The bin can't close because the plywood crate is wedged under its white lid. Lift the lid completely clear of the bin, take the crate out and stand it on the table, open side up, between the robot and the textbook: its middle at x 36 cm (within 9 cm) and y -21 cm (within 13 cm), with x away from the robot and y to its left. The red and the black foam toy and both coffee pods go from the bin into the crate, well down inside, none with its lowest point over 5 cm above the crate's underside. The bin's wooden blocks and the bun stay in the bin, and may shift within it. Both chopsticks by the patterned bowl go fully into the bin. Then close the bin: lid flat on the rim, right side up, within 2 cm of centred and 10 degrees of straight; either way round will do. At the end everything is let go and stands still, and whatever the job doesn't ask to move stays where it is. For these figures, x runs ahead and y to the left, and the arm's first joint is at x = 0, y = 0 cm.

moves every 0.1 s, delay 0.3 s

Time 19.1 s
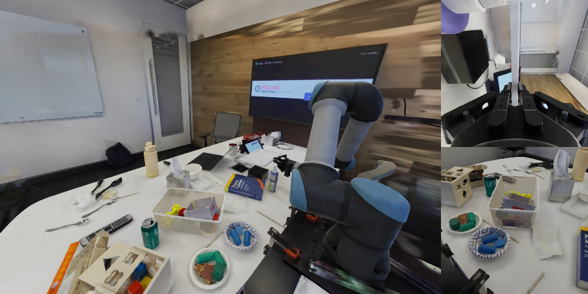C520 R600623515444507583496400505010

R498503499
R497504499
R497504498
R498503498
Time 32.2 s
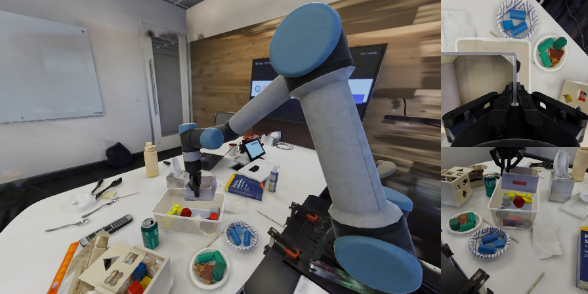C520 R477612401513598487486489402006

R581509558501506504494
R598510558502507505494
R610511551502507505494
R616511540503508504494
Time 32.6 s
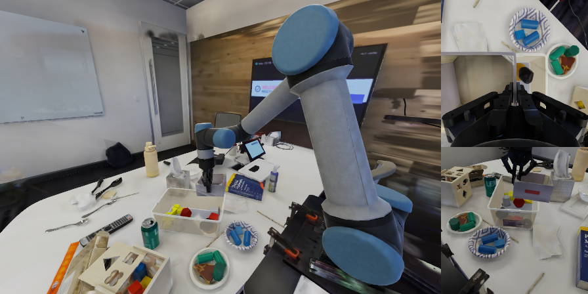C520 R493614414509599487482489402006

R617510526504508503494
R611510513505508503494
R601508500504507502494
R587507492504506502494
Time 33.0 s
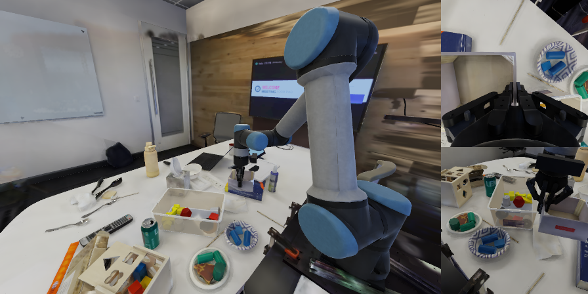C520 R534618431503599490474491404006

R570506487503505501494
R551505487503504500494
R530503491
R513501496
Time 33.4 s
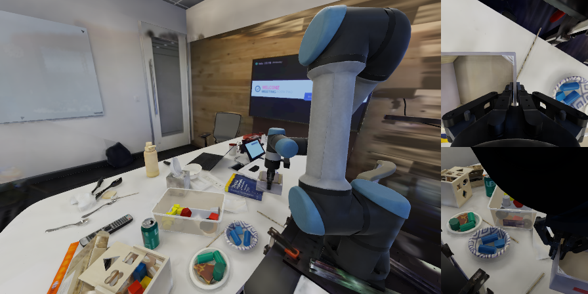C520 R570621430499600495465495406006

R503500499
hold
hold
hold
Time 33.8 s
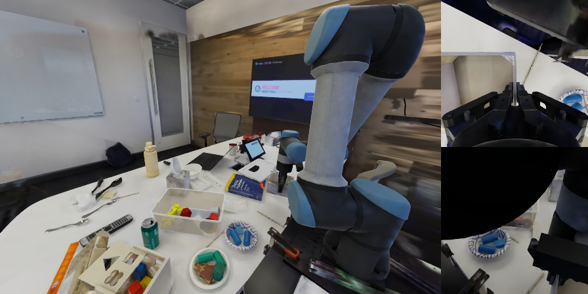C520 R580622427499600497463497407006

hold
R501507501
R501524504
R501546506
R500563503
R500567498
R499560493
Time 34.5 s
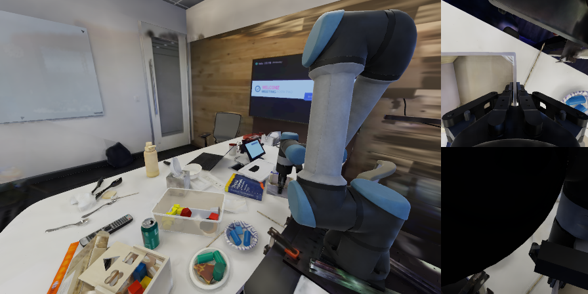C520 R580627428499600497463497407006

R499542492
R499521494
R499506497
hold
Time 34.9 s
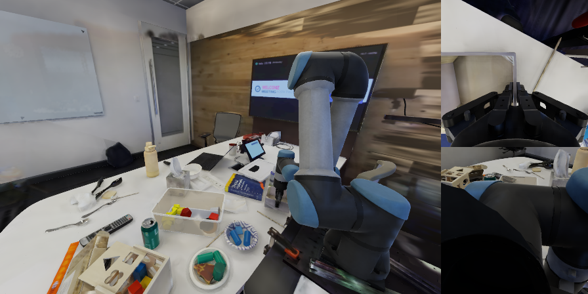C520 R580649428499600497463497407006

hold
hold
R500501499500500500540
R500501499500500500540
R500501499500500500540
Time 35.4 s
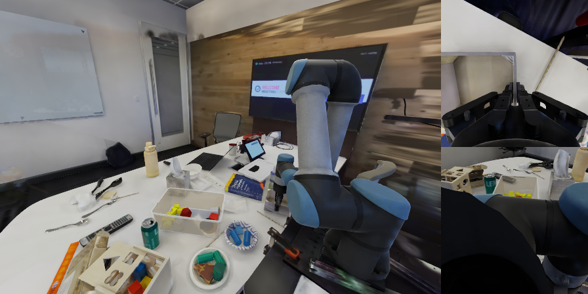C520 R580652427499600497463497407006

R500501500499500500540
R500501500500500500536
R500500500500500500524
R500500500500500500513
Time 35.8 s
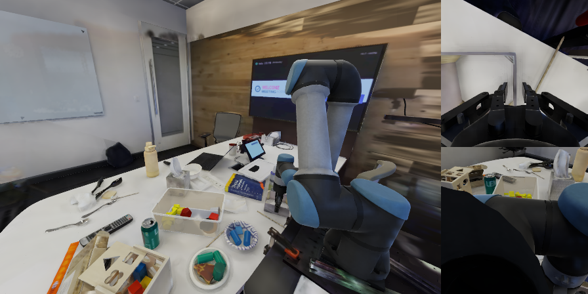C520 R580652427499600497463497407034

hold
hold
hold
hold
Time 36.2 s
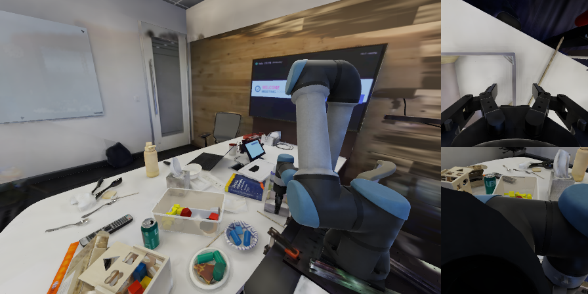C520 R580652427499600496463496407064

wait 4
R500494500
R500488500
R500484500
R500484500
R499484500
